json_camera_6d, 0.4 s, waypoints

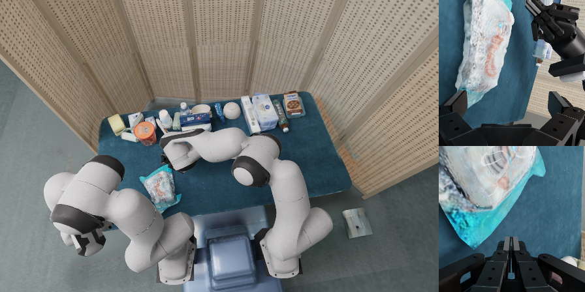R -298 85 1257, -70 26 66, -70 -40 -59, 2. L -373 267 1118, 76 -33 56, 18 -72 -67, 85. Camera 1225, 0 -47 -88
{"right": {"position": [-0.298, 0.085, 1.257], "rotation": [-0.115, 0.880, -0.461, -0.703, -0.400, -0.588], "gripper": 0.002}, "left": {"position": [-0.373, 0.267, 1.118], "rotation": [-0.622, -0.610, 0.491, 0.177, -0.720, -0.671], "gripper": 0.085}}

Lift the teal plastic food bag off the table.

{"right": {"position": [-0.297, 0.103, 1.290], "rotation": [-0.117, 0.877, -0.466, -0.703, -0.405, -0.585], "gripper": 0.000}, "left": {"position": [-0.371, 0.282, 1.147], "rotation": [-0.624, -0.611, 0.488, 0.181, -0.720, -0.670], "gripper": 0.085}}
